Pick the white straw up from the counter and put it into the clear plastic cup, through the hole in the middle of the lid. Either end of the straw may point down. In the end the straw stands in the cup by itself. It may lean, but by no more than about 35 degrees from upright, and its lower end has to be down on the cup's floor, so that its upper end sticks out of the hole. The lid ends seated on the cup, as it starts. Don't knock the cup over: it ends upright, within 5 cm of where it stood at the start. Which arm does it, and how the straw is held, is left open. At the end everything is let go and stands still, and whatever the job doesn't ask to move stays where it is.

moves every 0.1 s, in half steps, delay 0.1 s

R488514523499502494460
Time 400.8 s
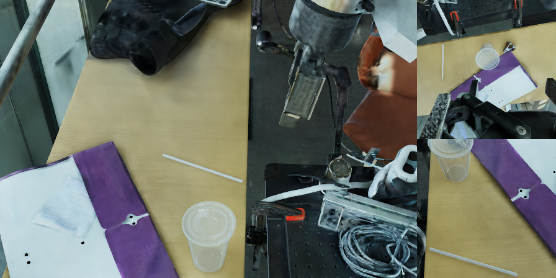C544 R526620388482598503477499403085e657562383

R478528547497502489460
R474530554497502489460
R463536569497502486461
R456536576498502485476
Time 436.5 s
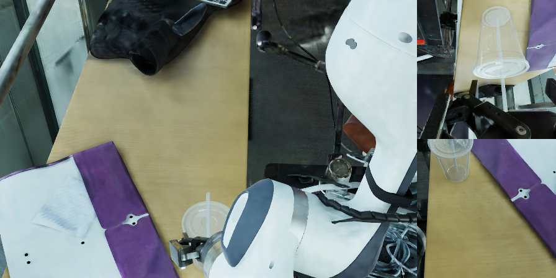C544 R500691390482562576402495480086e575557379

R517464480502504492500
R516478493501504491500
R515484498502504489500
R515486498502504489500
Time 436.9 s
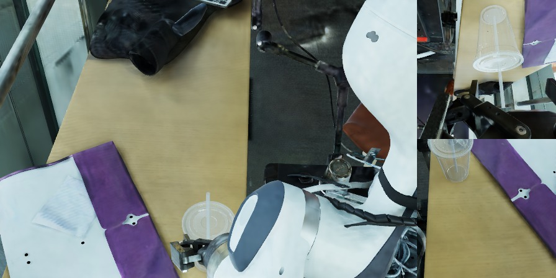C544 R500687386481562576402494480086e578556379

R515486498501504491500
R510486495501502494500
R506488494
R505490496
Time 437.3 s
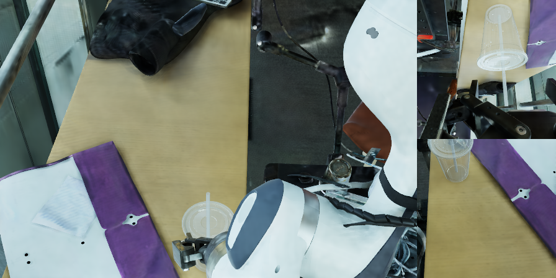C544 R502686387484562577402498482086e579555379

R502496497
hold
hold
hold
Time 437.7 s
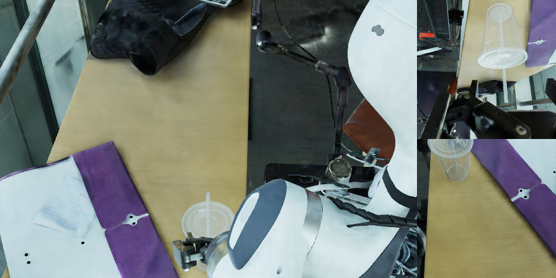C544 R502685386484562577402498482086e580555378

hold
hold
hold
hold
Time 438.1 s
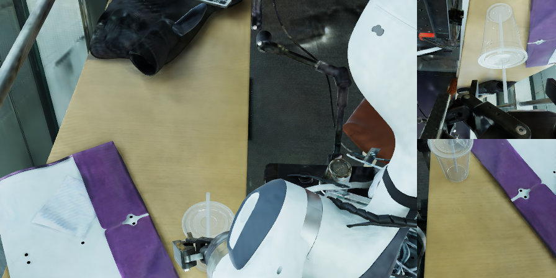C544 R502685386484562577402498482086e580555378

hold
hold
hold
hold
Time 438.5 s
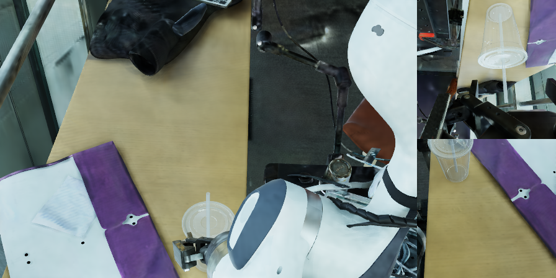C544 R502685386484562577402498482086e580555378

hold
hold
hold
hold
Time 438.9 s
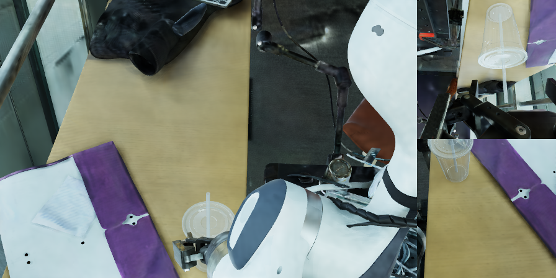C544 R502685386484562577402498482086e580555378

done
